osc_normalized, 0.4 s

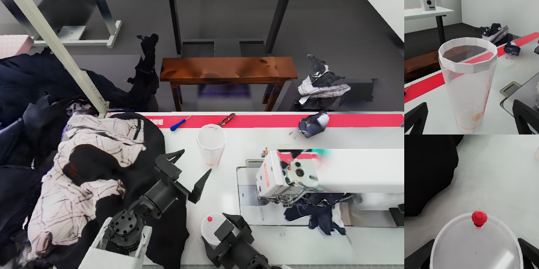R 354 20 14, 57 59 -57, 72 -70 1, 83. L 495 80 153, 78 -60 -19, -61 -79 0, 89. Camera 305 46 621, 51 3 -86, 3 -100 -2

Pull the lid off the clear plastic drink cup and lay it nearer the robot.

[-0.007, -0.001, 0.048, -0.005, 0.006, -0.008, -1.00, -0.032, 0.030, 0.041, 0.001, 0.003, 0.002, -0.99]
